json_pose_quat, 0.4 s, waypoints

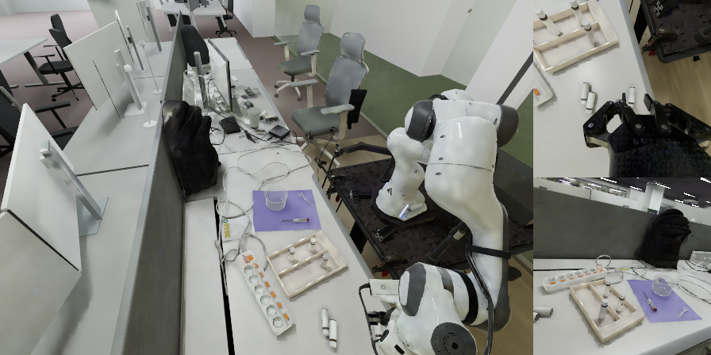R 347 409 140, -20 -38 -90, -94 32 8, 46. Camera 746 550 931, -18 -71 -68, -97 25 -1
{"arm": {"position": [0.347, 0.409, 0.140], "rotation": [0.198, 0.575, -0.788, 0.095], "gripper": 0.046}}

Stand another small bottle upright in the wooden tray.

{"arm": {"position": [0.338, 0.442, 0.111], "rotation": [0.269, 0.527, -0.786, 0.179]}}
